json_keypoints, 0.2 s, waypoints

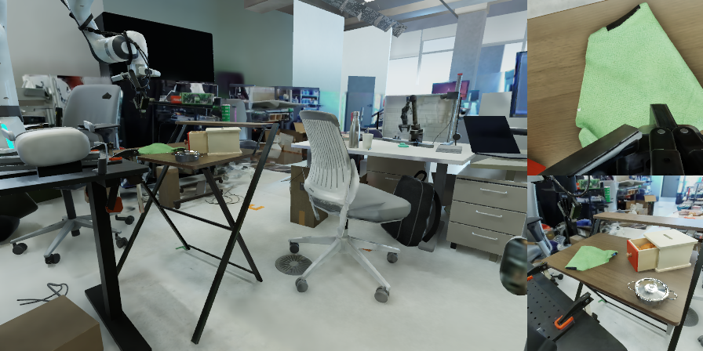R 487 116 171, -1 -1 -100, 2 100 -1, 0. Camera -14 -1219 202, 67 71 -24, 73 -69 0
{"arm": {"points": [487.7, 117.5, 290.7, 486.4, 106.4, 170.8, 486.9, 126.4, 170.6]}}

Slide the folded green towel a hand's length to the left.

{"arm": {"points": [507.1, 115.5, 274.2, 507.1, 105.3, 154.2, 506.9, 125.3, 154.2]}}
